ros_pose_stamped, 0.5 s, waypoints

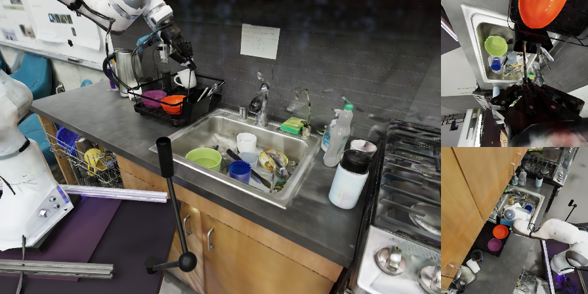R 428 394 411, 55 -5 -83, 28 95 13, 7. Camera 594 -501 644, -5 84 -54, 100 7 1
pose: {position: {x: 0.4283, y: 0.3935, z: 0.4108}, orientation: {x: 0.157, y: 0.945, z: 0.021, w: 0.287}}
gripper: {position: 0.0071}

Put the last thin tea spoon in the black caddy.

pose: {position: {x: 0.4275, y: 0.3915, z: 0.3984}, orientation: {x: 0.164, y: 0.940, z: 0.017, w: 0.299}}
gripper: {position: 0.0000}
